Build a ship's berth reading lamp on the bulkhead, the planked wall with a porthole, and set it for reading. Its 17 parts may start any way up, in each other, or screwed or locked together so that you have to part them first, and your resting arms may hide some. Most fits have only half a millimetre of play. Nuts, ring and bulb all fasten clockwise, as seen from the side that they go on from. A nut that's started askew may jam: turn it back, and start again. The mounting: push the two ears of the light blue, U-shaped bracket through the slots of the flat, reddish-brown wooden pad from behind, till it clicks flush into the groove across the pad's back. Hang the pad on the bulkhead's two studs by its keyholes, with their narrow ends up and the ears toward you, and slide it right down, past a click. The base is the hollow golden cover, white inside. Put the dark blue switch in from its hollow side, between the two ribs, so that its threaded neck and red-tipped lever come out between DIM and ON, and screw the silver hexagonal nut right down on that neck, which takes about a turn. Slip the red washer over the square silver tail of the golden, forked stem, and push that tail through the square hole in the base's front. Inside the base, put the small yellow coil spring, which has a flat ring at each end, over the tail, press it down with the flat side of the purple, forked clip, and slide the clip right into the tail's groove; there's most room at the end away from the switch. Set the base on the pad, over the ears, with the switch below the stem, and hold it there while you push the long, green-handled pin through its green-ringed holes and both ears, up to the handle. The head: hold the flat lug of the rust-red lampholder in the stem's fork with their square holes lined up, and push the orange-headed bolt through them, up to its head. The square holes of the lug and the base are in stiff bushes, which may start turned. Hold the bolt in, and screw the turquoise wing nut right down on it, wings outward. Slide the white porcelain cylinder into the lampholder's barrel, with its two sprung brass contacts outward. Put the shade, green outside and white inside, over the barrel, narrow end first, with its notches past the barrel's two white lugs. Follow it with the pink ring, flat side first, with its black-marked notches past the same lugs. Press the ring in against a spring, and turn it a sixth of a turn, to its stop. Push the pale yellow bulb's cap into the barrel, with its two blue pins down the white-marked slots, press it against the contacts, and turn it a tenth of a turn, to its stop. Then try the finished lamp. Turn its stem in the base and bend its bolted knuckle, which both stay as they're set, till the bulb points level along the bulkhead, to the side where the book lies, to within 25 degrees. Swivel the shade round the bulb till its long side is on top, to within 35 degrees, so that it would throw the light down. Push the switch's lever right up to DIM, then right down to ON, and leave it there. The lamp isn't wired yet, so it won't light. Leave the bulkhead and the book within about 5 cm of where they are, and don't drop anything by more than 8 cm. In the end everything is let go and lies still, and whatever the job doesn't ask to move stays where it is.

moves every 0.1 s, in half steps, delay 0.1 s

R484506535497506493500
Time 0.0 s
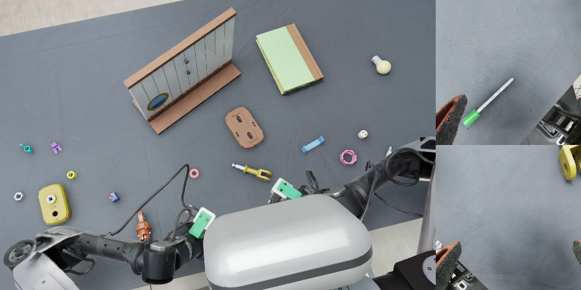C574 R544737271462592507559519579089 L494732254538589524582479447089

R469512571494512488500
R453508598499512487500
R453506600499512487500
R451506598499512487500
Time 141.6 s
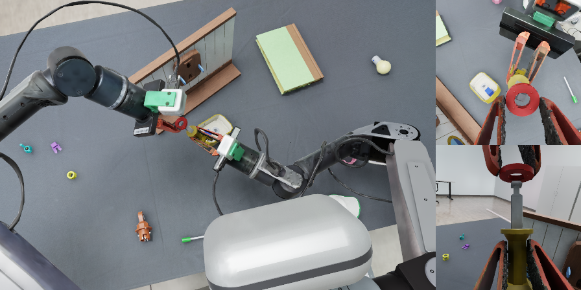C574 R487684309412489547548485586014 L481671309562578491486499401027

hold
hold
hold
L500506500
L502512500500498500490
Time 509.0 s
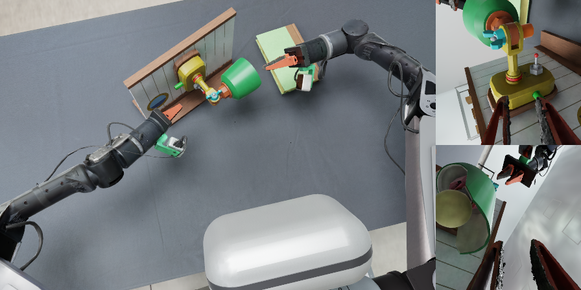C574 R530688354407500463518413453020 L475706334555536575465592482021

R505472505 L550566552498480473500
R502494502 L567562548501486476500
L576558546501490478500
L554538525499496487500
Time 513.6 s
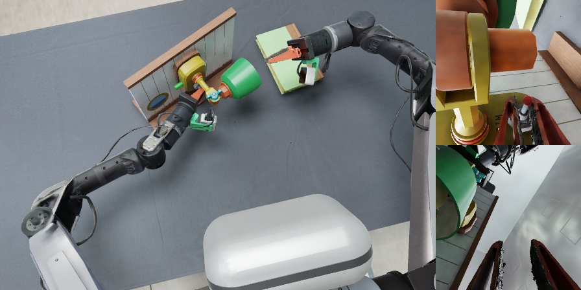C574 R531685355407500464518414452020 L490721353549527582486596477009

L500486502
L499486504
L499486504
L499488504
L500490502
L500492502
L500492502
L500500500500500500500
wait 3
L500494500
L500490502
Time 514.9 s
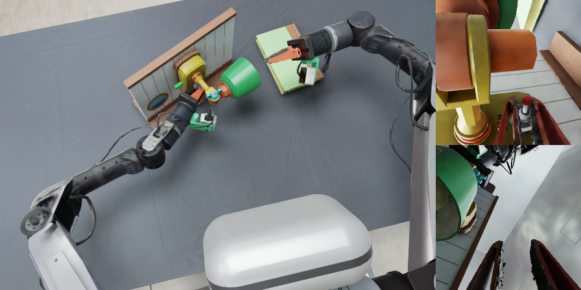C574 R531685355407500464518414452020 L490720353550527582485596477009

L500486502
L499482504504500501500
L499484504
L499484504
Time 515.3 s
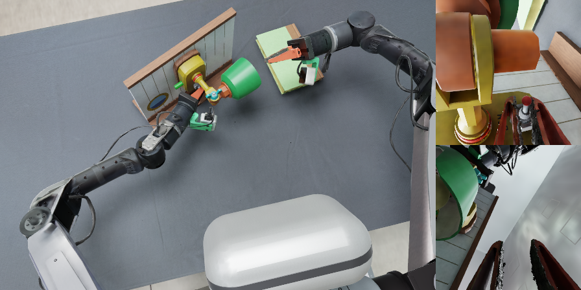C574 R531685355407500464518414452020 L490720352549528582486596476010

L499486504
L499486504
L499486504
L501486504
L501486504
L499490504
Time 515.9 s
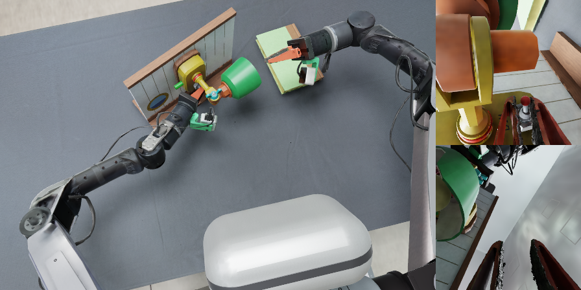C574 R531685355407500464518414452020 L490719352549528582485596477010

L500490502
L500500500500500500500
L500500500
L500502500
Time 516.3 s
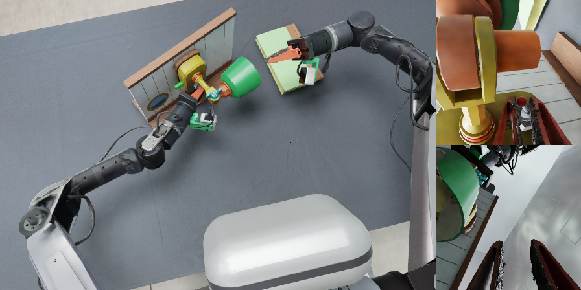C574 R531685355407500464518414452020 L490719352550527582485596477010

L500506500
L500506500
L500508500
L500510500
L500512500
L500514498
L500516498
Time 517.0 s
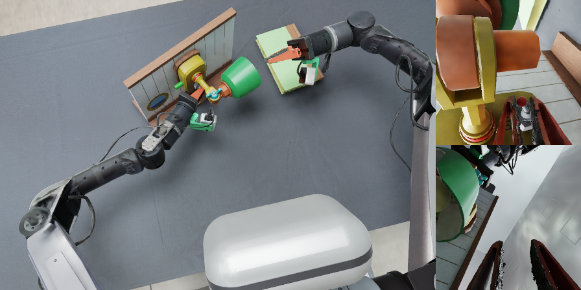C574 R531685355407500464518414452020 L490719352550527583485596478010

L500518498
L498520498
L498522498
L498524498
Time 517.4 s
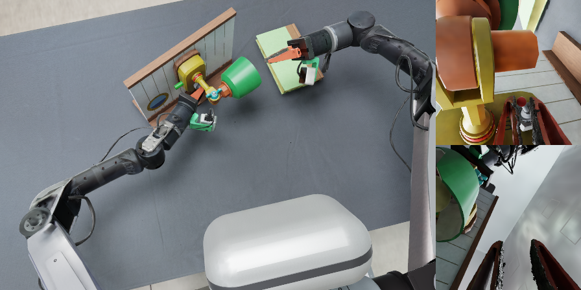C574 R531685355407500464518414452020 L490719352550526583485597479010

L498522498
L499522496
L499522496
L499528496
L501532494494498499500
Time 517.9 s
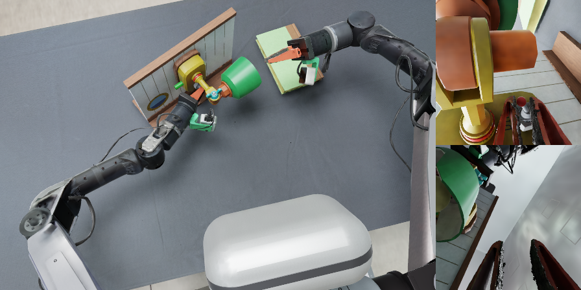C574 R531685355407500464518414452020 L490719352550526583484597480010

L504534493494500499500
L506530491493500496500
L506534491493498496500
L506540491492498498500
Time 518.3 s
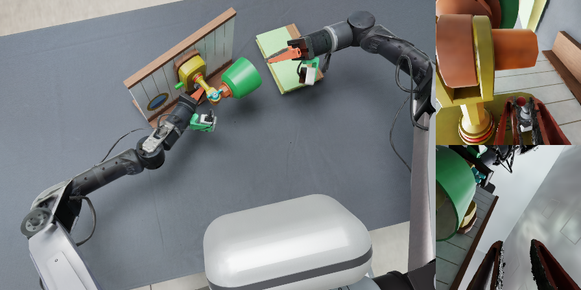C574 R531685355407500464518414452020 L490720353550525583484597481010

L506546491490498498500
L505548489491498496500
L503552486491498496500
L503554486488498497500
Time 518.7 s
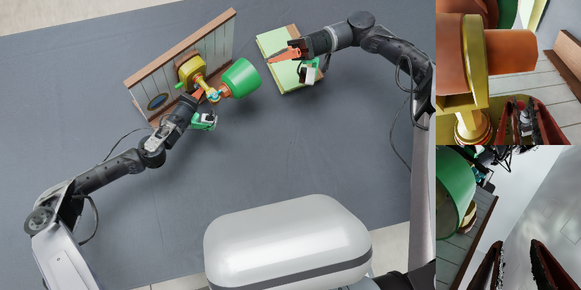C574 R531685355407500464518414452020 L490720354550524583484597482009

L501554486488500497500
L501556486489498495500
L500562484489498495500
L500564484486498497500
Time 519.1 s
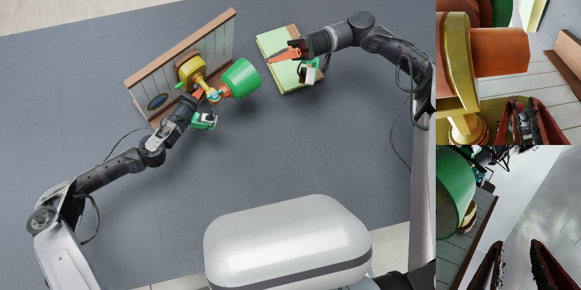C574 R531685355407500464518414452020 L491721355551523583483597484009

L498560481486496497500
L498556481487496495500
L497554479487496495500
L497554479486496497500
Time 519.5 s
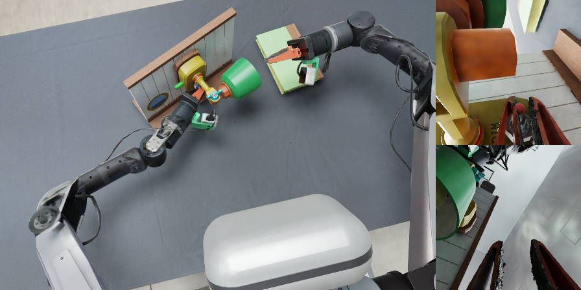C574 R531685355407500464518414452020 L491722355551522583483597484009

L497554479486496497500
L499554479485496494500
L501548480487498495500
L501548480486498497500
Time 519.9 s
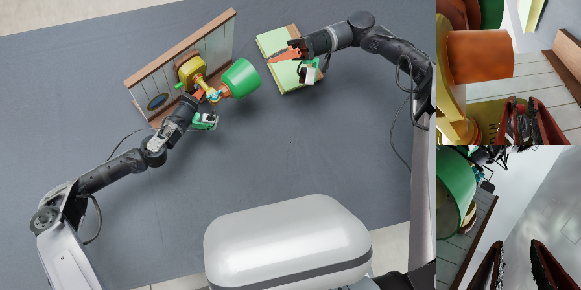C574 R531685355407500464518414452020 L491723355550523583483597484009

L498548481488498497500
L500500500500500500500
hold
L500506498
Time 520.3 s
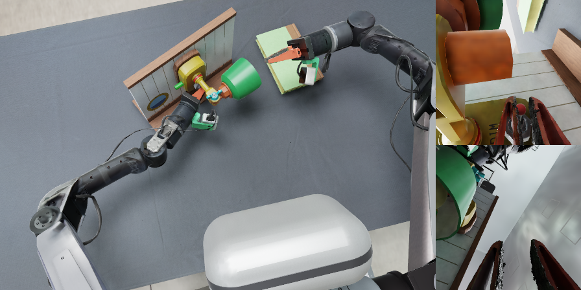C574 R531685355407500464518414452020 L491723355550523583482597484009

L501514494
L500520492495500497500
L496524489493498496500
L494530488492498498500
L498528489492500498500
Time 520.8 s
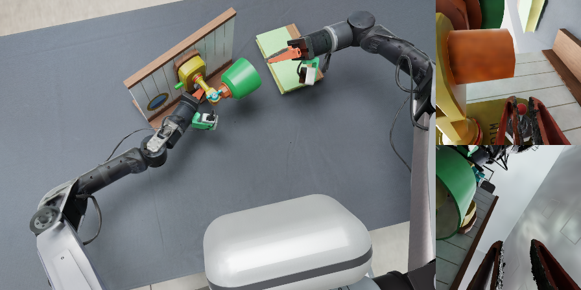C574 R531685355407500464518414452020 L491723355550523583483597484009

L499528487493500496500
L495534487491498496500
L495534487490498498500
L495538485490498498500
L496544483489498495500
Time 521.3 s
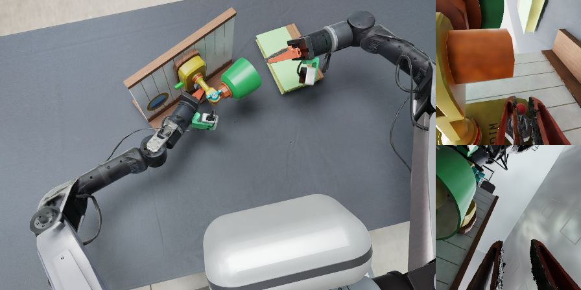C574 R531685355407500464518414452020 L491723355550523583483597484009

L496542483489498495500
L496548481487498495500
L495554478487498495500
L495552478487498495500
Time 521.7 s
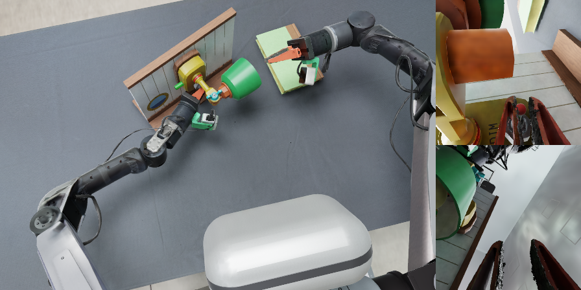C574 R531685355407500464518414452020 L491723355551522583484597484009

L495552478486498497500
L495552478486498497500
L495552478486498497500
L497550479487498495500
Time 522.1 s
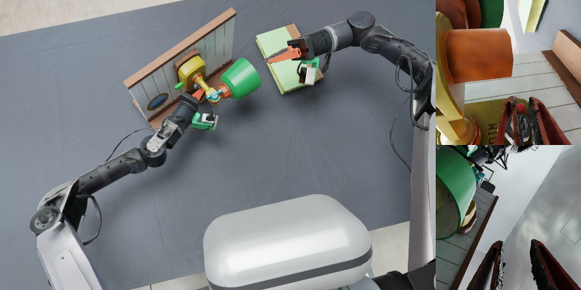C574 R531685355407500464518414452020 L491723355551522583484597484010

L495550478487498495500
L495552478486498497500
L495550478486498497500
L495550478487498495500
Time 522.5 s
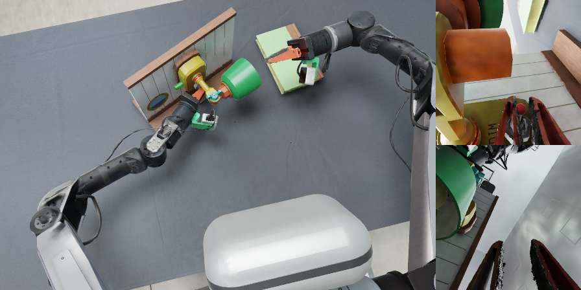C574 R531685355407500464518414452020 L491723355551522583483597484010

L500500500500500500500
hold
L500506498
L501514494
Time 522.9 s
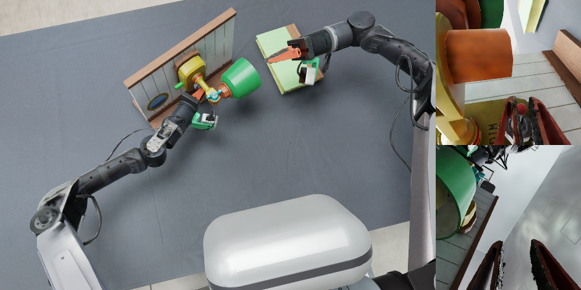C574 R531685355407500464518414452020 L491723355551522583483597484009

L499514494
L502520492
L504524493
L503526497
L499528496
L497532495495498497500
L497536495493498496500
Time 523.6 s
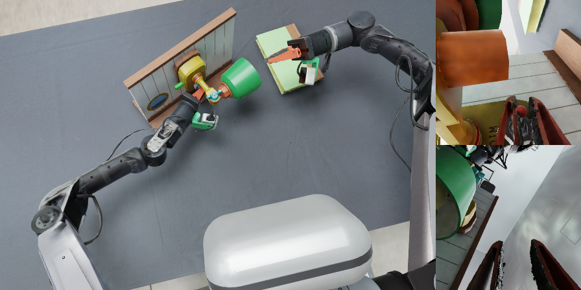C574 R531685355407500464518414452020 L491723355552521583482597486009

L495540493492498498500
L494544492492498498500
L494542492492498498500
L492542492490496498500
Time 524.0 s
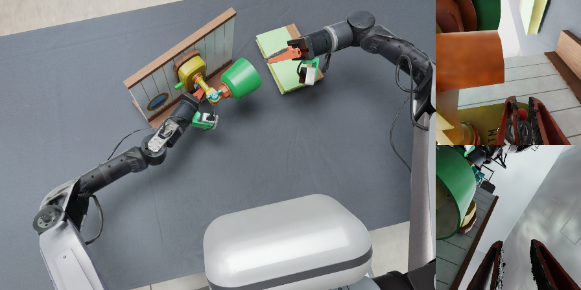C574 R531685355407500464518414452020 L492723356553520583482598488009

L492540490490496498500
L492540490490496498500
L492540490490496498500
L492540490490496498500
L490540490490496498500
L492540490490496498500
L491542484490496498500
L490542479490496498500
L491544475491496496500
L492548472491498496500
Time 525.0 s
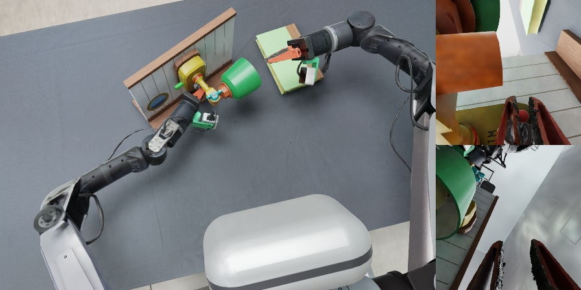C574 R531685355407500464518414452020 L492723356552519583482598488009

L492552473490498498500
L490556473488498497500
L490560473486498497500
L488564473486498497500
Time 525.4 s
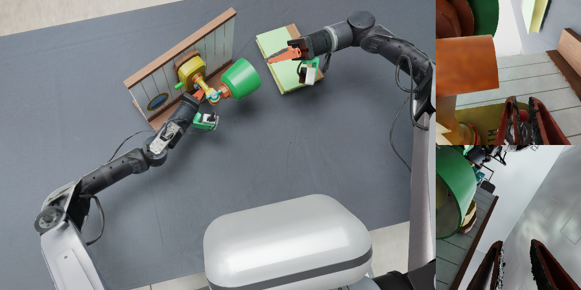C574 R531685355407500464518414452020 L492723356552518584482598490010

L488564473486498497500
L488562473484498496500
L490562473484498496500
L490562473484498496500
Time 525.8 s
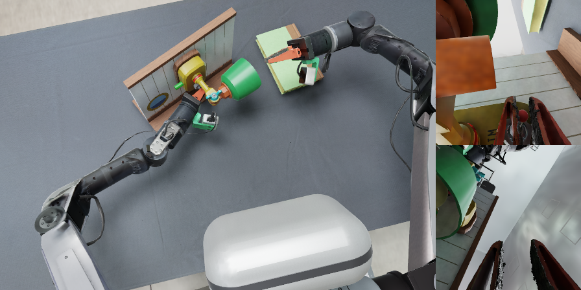C574 R531685355407500464518414452020 L492723356552518584482598491010

L488562473484498496500
L490562473484498496500
L490562473484498496500
L488562473484498496500
L490558473484498496500
L490554473484498496500
L490550473485498494500
L490546473485498494500
L490544473486498497500
L487540475486498497500
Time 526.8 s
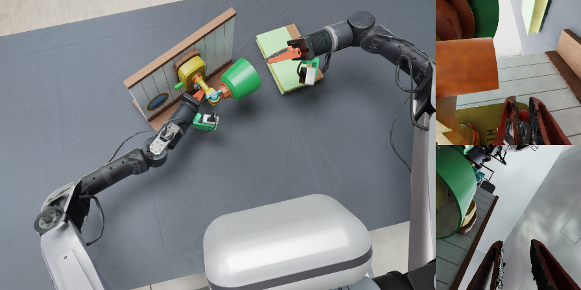C574 R531685355407500464518414452020 L492724355552519584483598489010

L488536479488498497500
L500500500500500500500
L500500500
L498506498
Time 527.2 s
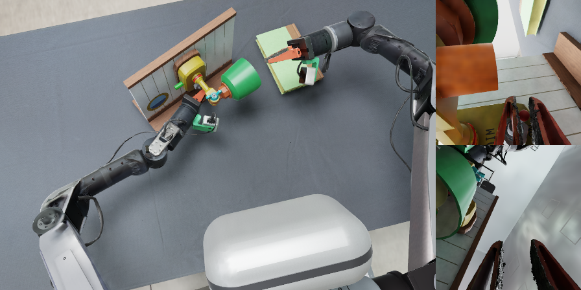C574 R531685355407500464518414452020 L492724354552519583483598488009

L499510496
L498510491
L497510487
L494510482
L489510483
L491508484
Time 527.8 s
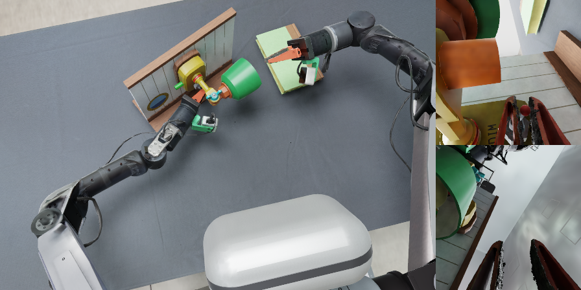C574 R531685355407500464518414452020 L491723354552519584483598488009

L494510482
L495512485
L498514489
L500514492
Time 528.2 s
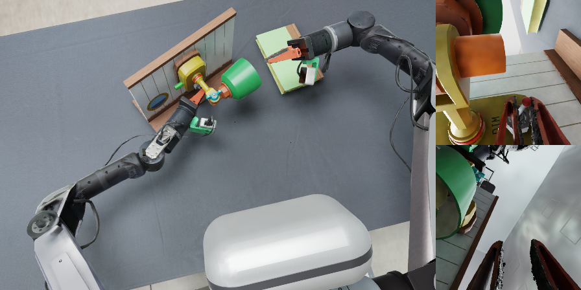C574 R531685355407500464518414452020 L490723352552519584482598489009

L500514492
L500514492
L500514492
L499510494
L499508496
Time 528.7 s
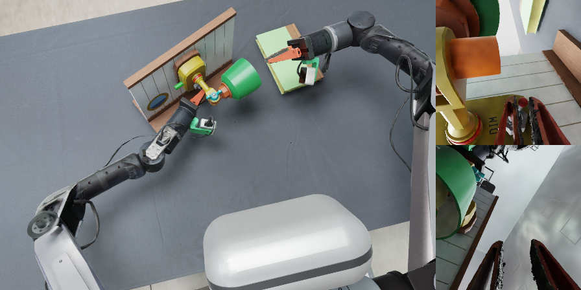C574 R531685355407500464518414452020 L490723352552519583483598488009

L499508496
L499506496
L498506498
L498506498
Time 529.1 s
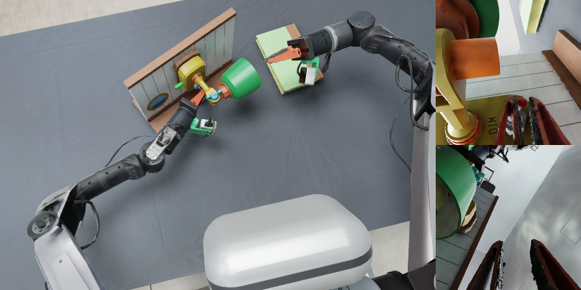C574 R531685355407500464518414452020 L490723352551519584483598488009

L498506500
L498504500
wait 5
L500506498
L500508498
L502508498
L502508500
